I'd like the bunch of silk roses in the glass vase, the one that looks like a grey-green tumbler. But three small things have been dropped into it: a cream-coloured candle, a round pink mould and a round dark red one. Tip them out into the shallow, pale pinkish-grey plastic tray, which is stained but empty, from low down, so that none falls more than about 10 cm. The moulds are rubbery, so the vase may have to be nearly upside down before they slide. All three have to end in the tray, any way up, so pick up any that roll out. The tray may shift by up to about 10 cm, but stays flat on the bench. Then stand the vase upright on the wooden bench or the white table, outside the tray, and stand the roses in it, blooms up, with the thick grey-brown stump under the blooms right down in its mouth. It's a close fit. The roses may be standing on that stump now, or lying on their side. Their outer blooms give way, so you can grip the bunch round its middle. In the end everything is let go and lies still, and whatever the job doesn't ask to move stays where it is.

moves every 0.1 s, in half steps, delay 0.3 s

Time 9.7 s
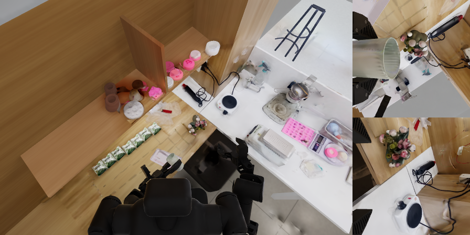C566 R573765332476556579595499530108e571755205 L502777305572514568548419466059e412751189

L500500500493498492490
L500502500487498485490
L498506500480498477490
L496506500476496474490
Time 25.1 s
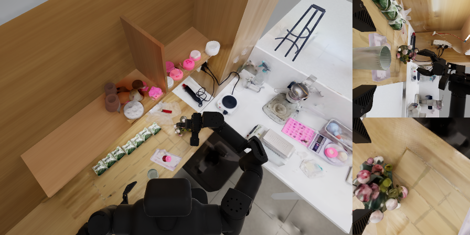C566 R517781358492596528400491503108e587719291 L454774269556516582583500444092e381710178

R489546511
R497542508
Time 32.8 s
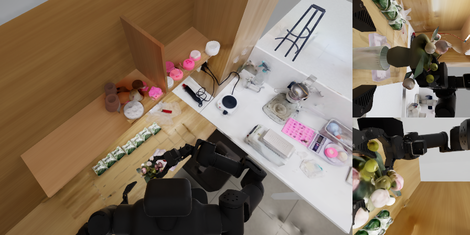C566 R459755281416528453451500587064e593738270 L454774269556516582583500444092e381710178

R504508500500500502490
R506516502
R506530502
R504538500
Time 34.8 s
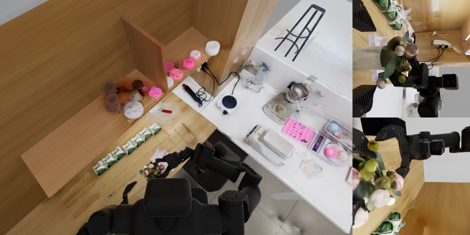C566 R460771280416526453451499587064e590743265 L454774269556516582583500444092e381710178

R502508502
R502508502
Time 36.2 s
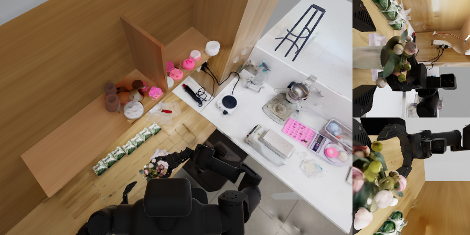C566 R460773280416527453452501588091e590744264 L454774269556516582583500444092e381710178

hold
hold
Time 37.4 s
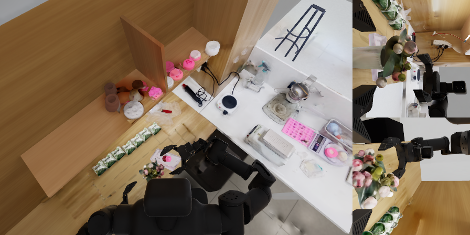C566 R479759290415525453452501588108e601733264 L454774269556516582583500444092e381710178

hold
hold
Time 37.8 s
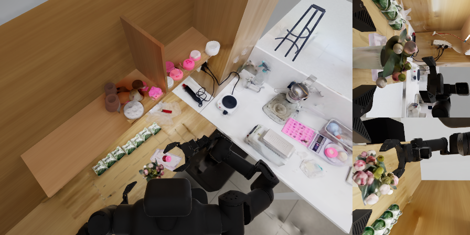C566 R482757293415526454452500588108e602732263 L454774269556516582583500444092e381710178

hold
hold
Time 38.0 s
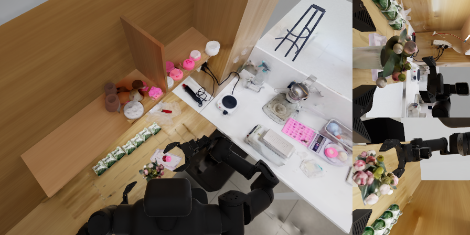C566 R482757293415526454452500588108e602732263 L454774269556516582583500444092e381710178

hold
hold
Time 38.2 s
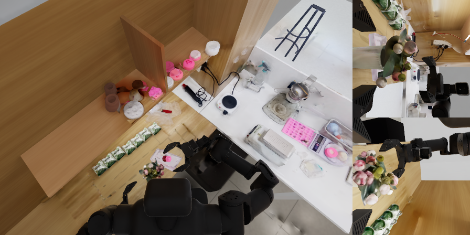C566 R482757292415526454452500588108e602732263 L454774269556516582583500444092e381710178

hold
hold
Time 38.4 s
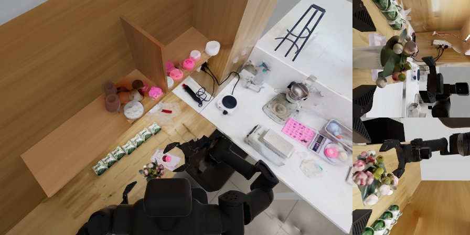C566 R482757292415526454452500588108e602732263 L454774269556516582583500444092e381710178

hold
hold
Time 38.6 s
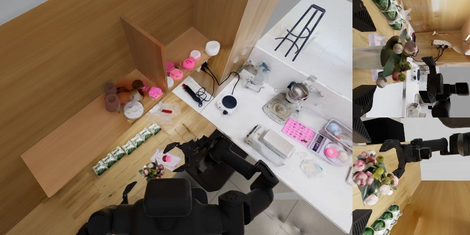C566 R482757292415526454452500588108e602732263 L454774269556516582583500444092e381710178

hold
hold
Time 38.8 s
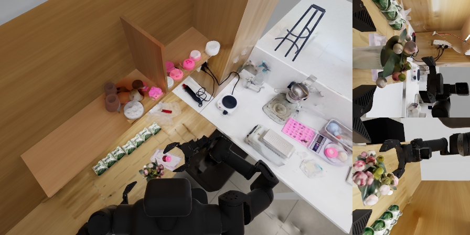C566 R482757292415526453452500588108e602732263 L454774269556516582583500444092e381710178

hold
hold
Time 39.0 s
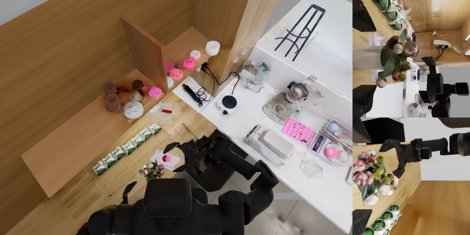C566 R482757292415526453452500588108e602732263 L454774269556516582583500444092e381710178

done
